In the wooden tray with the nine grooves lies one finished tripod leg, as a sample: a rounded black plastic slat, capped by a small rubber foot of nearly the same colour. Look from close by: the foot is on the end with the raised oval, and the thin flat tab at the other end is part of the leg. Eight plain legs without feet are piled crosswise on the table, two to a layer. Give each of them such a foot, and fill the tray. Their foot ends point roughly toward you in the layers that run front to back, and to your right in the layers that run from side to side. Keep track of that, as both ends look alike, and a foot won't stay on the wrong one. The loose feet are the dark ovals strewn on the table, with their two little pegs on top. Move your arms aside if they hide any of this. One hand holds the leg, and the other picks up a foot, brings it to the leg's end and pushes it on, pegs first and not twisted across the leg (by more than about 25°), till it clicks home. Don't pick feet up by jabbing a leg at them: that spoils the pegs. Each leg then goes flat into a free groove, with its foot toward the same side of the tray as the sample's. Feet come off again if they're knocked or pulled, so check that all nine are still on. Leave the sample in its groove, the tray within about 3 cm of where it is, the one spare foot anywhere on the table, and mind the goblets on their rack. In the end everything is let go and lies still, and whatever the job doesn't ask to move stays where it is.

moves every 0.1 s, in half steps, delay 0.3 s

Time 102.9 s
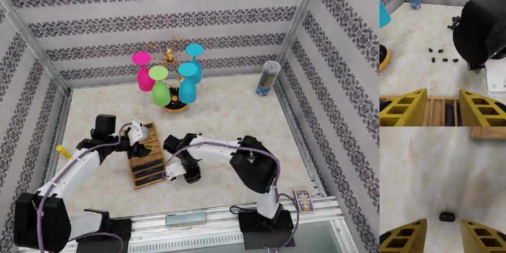C558 R501729333502600495468505594036 L466692352581551528532502405034

R506500502
R504502500
R504502498
R502502498
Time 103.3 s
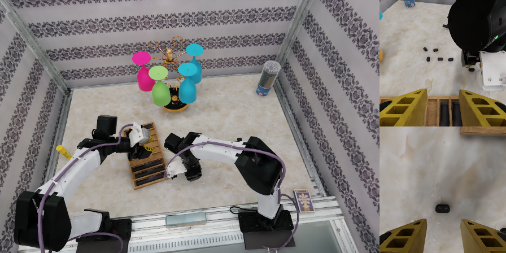C558 R501726334500600499468501595036 L466693350582552525529499404034

R502502498
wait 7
R498510502500502500500
R494518506502502502500
R498532504502504502500
R502544502500506500500
R500544502
R496538506
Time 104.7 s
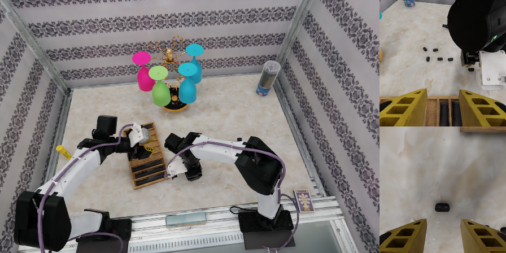C558 R502726334501600500468501595036 L466693350582552525529499404034

R492532505
R492526505
R492522505
R492520505
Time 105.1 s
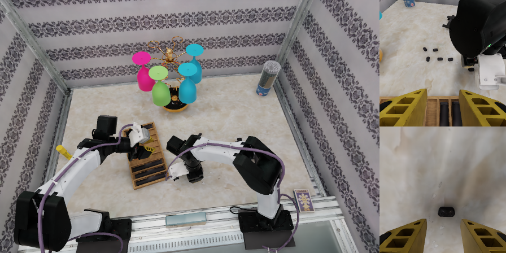C558 R503730334502600499469501595036 L466693350582552525529499404034

R494520504
R494520504
R496516504
R496510502
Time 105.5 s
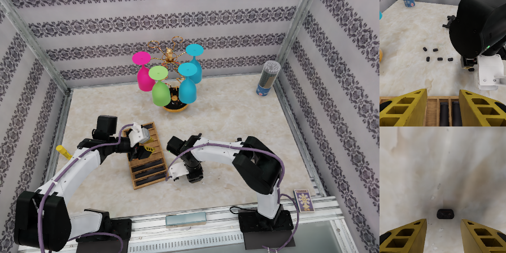C558 R503731334501600500469501595036 L466693350582552525529499404034

R496504502
hold
hold
hold
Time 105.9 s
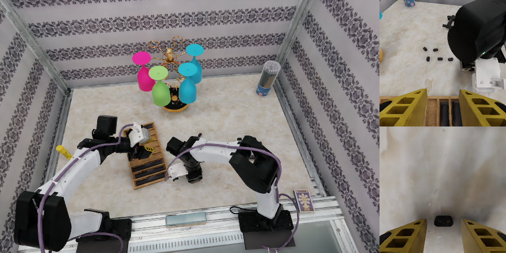C558 R502733334501600500470500596036 L466693350582552525529499404034

hold
R502500498498498498476
R500500498498498498476
R500498500498498498487
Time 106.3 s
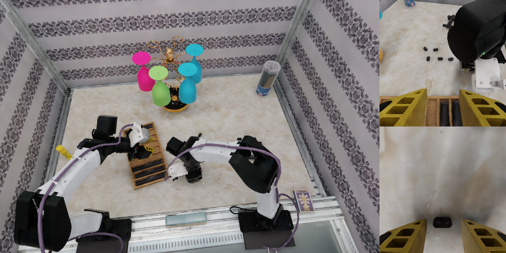C558 R502733335500600500471500596036 L466693350582552525530499404034

R500498500498498498495
R500498500498498498495
R500498500498500498495
R502498500500500500505
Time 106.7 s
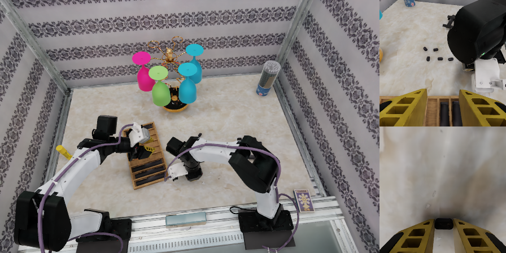C558 R502734335501600500471500596018 L466693350582552525530499404034

hold
R504486494498500498500
R509476489494500498500
R492450495495506510500
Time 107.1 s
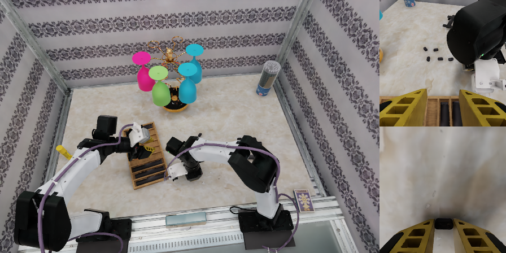C558 R502734335501600499471501596018 L466693350582552525530499404034

R468426503496512526500
R453404516496538550500
R446386524495562570500
R449380530487584585500
R452390528479596595500
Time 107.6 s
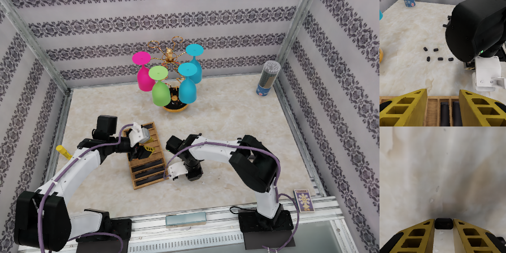C558 R502731334501600496473504596018 L466693350582552525530500404034

R452396528464596601500
R445392532459592609500
R441376539455582617500 L514500503500506498500
R441360541454572625500 L528502506502510498500
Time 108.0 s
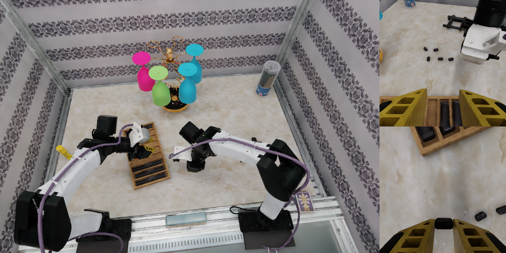C558 R501718339467594498514507599018 L466693350582552525530500404034

R445348542450554628500 L557508511502522498500
R455340539448540630500 L579514512502530498500
R466348529442520622500 L593516515504532498500
R477358518439506616500 L593514515506530498500
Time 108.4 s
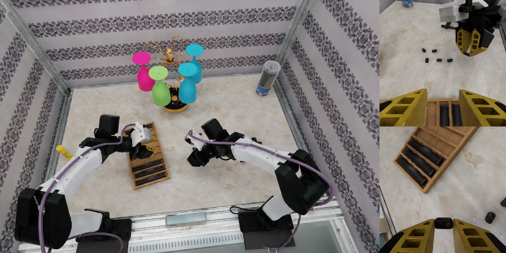C558 R499710344429571504548544576018 L469693351583552522526499404034

R483398515424496596500 L575506510506522498500
R493440513408490579500 L558502509504514498500
R497458510413486561500 L534502505502506498500
R502464506424484548500 L520504504
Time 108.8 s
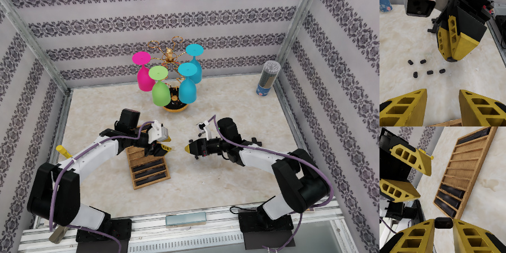C558 R495700350406532507532583545018 L484697352585552508510498401034

R502452494455484535500 L510506505
R501436484488486527500 L504506504
R499428484510488521500 L502508504
R499442486517492515500 L500508504
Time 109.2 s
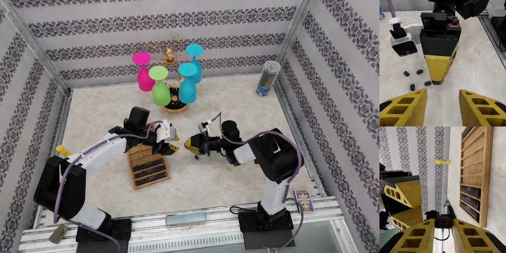C558 R495704355401512501512599498018 L490696352586551505505501400034

R501454488517494513500 L500508502
R501458490517494511500 L500508502
R501462490517494509500 L500506502
R501470492515496507500 L500504502
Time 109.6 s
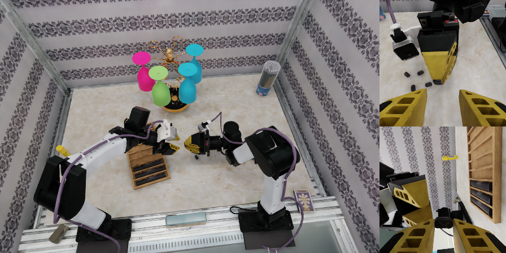C558 R494700355400506498506599490018 L490696353586551505505501400034

R500474496514498505500
R500478498510500505500
R500486500506500502500
R500496500
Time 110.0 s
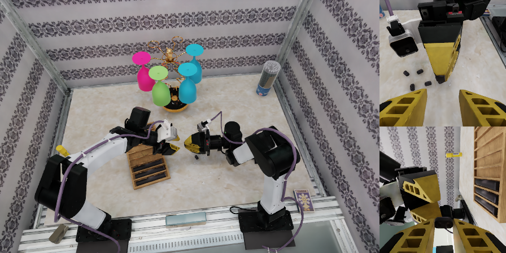C558 R494697353400503495503600494018 L490697353586552505506500400034

hold
hold
L506498504
L511498507
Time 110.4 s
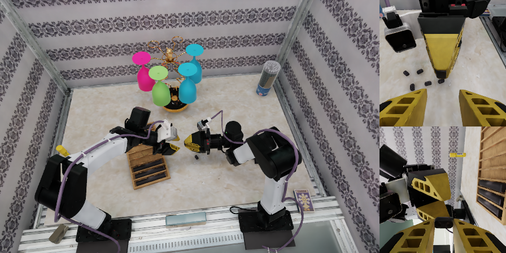C558 R494695353400501495501600498018 L490697353586552505506500400034

L520500506
L526500502
L522500500
L516500501
L508500503
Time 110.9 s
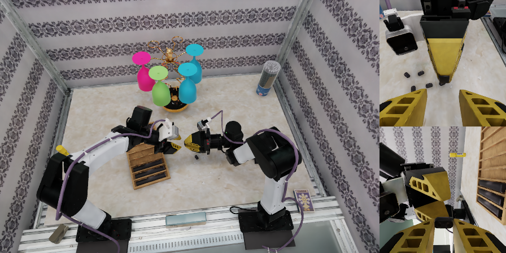C558 R494695353400501495501600498018 L492697354586552505505500400034

L504500502
hold
hold
hold
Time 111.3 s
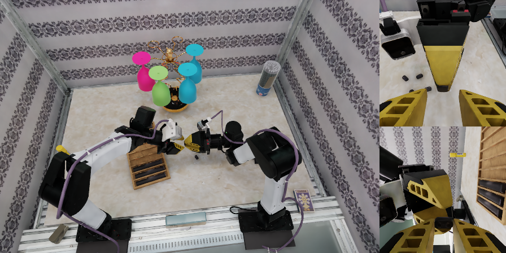C558 R494695353400501495501600498018 L494697354586552505505500400034

hold
L502500500
hold
L502500500
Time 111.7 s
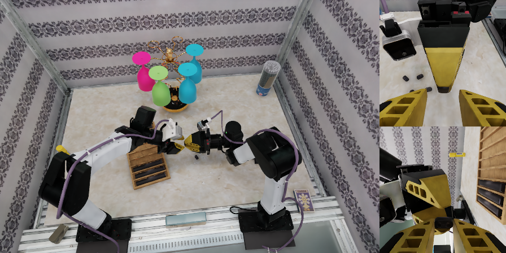C558 R494695353400501495501600497018 L495697354586552505506500400034

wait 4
L500498500498500500472
L500498500498500500472
L500500498498500500487
hold
hold
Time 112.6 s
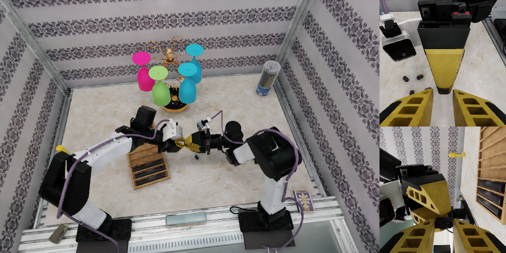C558 R494695353400501495501600497018 L495697354586552505506500400020

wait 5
R500500500500500500521
R500500500502500500521
R500500500500500500513
hold
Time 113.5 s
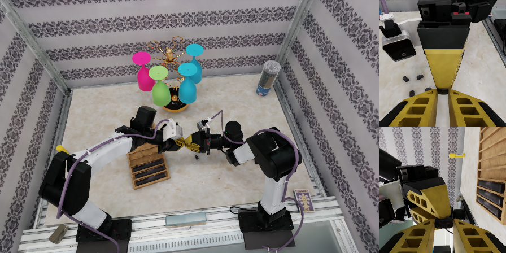C558 R494695353400501495501600497018 L495697354586552505506500400010

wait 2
R508506501498500500500 L494494496
R516512499494500498500 L487488493500504498500
R547540512483516489500 L476468502501498488500
R577568522470532478500 L465446511504494480500
R623582520479556458500 L451438512489476467500
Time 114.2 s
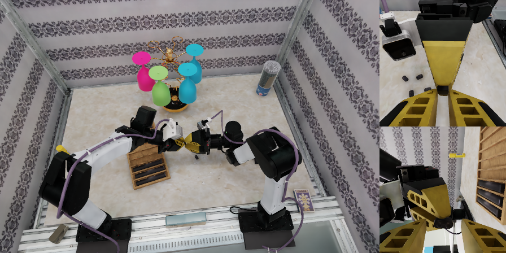C558 R495695353400501495501600497037 L495697354585552505506498400010

R654586512493572441500 L446436504471464456500
R680578506517576417500 L443452487442456445500
R692582505528574398500 L447458484425454438500
R698592506524560375500 L447458484413458433500
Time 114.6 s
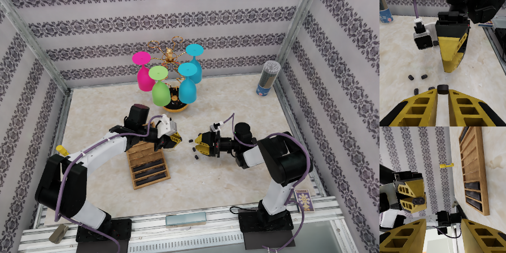C558 R508701356402512513511599488037 L490692356589545510514494401010

R703604498511548360500 L447452482409464429500
R699610498489528353500 L443452482405472428500
R696592501480512348500 L442454477401478430500
R676580508471490361500 L443472480395482436500
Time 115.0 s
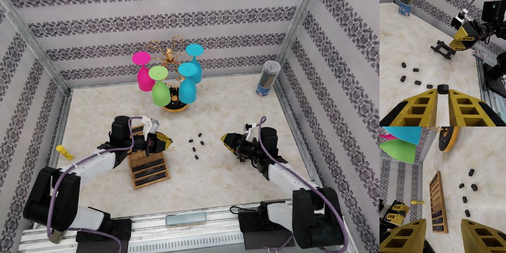C558 R537703360428542556550587499037 L481692354594527520531450419010

R658580506460478374500 L447496480386486441500
R620570501459478407500 L459506483405490454500
R586552499467480431500 L469502486428494466500
R555528494479486458500 L483490487462498479500
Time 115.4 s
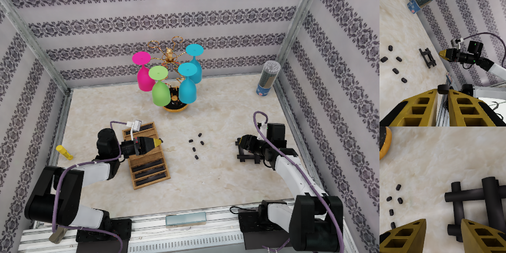C558 R562713363475578558593537492037 L472690352596508527518409463010

R534516497486494475500 L487492489481498488500
R522510498491498485500 L491496487492498493500
R518508499493502491500 L491502489
R514508501492502493500 L491504491
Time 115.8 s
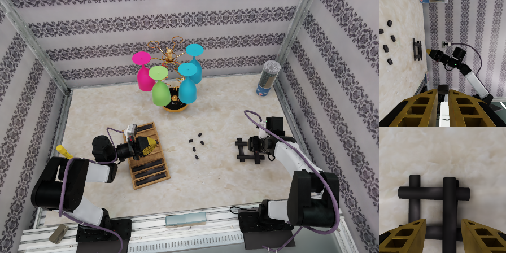C558 R573720363495589545600505500037 L468691352596502528503400499010

R512508501492504495500 L491508491
R510508501494504498500 L492506493
R508504499 L496502498
R504502498
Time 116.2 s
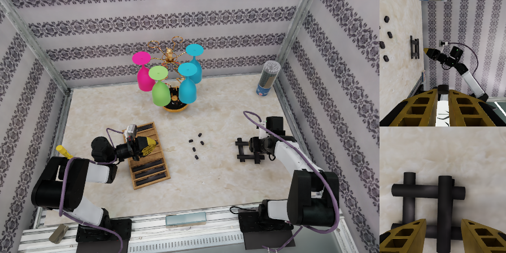C558 R574720363498590544600501501037 L468690351596501528501400502010

hold
hold
hold
hold
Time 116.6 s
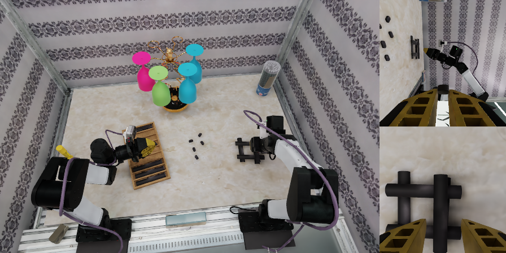C558 R576721363500591542600500500037 L468691350596501528500400502010

R497502510504500500500
R496506520508500499500
R494520520508500499500
R494530520508500501500
R493542510504500500500
R492550497
R491544491500500502500
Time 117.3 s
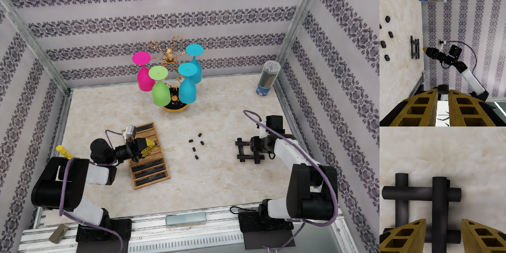C558 R576722365500591542600500500037 L467691350596501528500400501010

R493532491
R492520497
R492514497
R492512497
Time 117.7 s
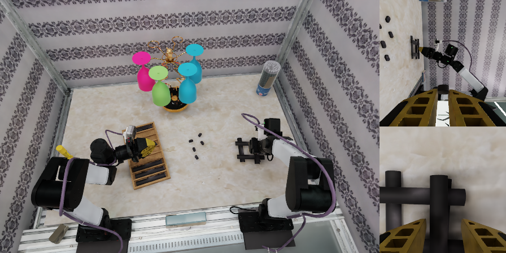C558 R576728364500591541600500500037 L467691350596501528500400501010

R492514495
R492514493
R492514493
R492510493
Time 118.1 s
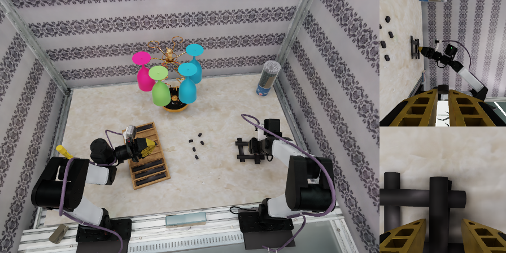C558 R576729365501591542600500500037 L467691350596501528500400501010

R494504498
hold
hold
hold
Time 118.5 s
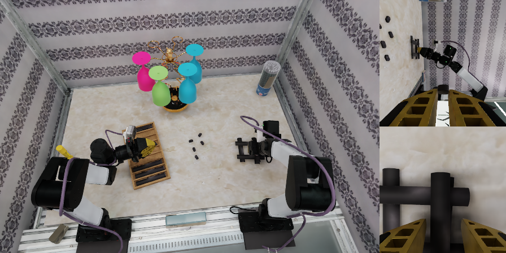C558 R575730364500591542600500500038 L467691350596501528500400501010

R498500498498500500462
R498500498498500500462
R500500498498500500482
R502500498498500500482
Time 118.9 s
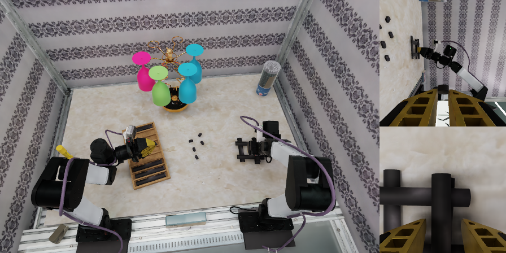C558 R575730364500590543600500499028 L467691350596501528500400501010

R502500498498500500482
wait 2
R504498480488500499490 L516500505502498500500
R507494462480502496490 L531502510506496498500
R501466458474512494490 L580516506504506498500
R497440456473520490490 L620526499504518498500
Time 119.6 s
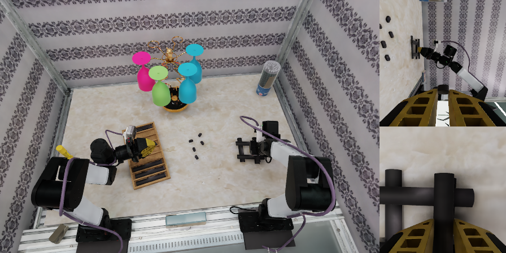C558 R575731364500591542600500500019 L467691350596501528501400502010

R463418463473550490490 L653526496506526498500
R432406473475574490490 L664518503512526497500
R399406480485602485490 L656508506514522495500
R392420475490622479490 L646504509515520493500
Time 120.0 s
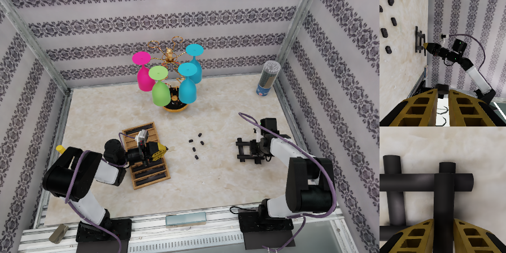C558 R573727360504595531600498495019 L481699348598505520503400509010

R383436477504630480490 L609492519515512491500
R381438483520634479490 L582488523513506493500
R403446488527616482490 L548484522511500493500
R424456494531598486490 L533482519508498495500
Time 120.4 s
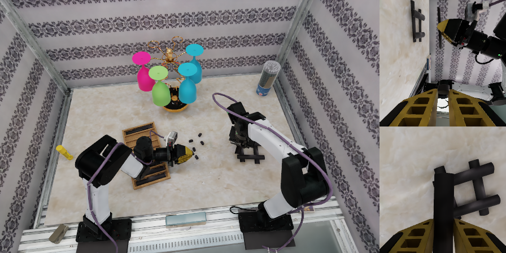C558 R551712363516596524592494461019 L505705346600505503505400507010

R479472488521570486490 L523486512506500496500
R521484484509544485490 L519486508506500496500
R539488485503526484490 L518486505506500496500
R533488491501514486490 L516486503506500496500
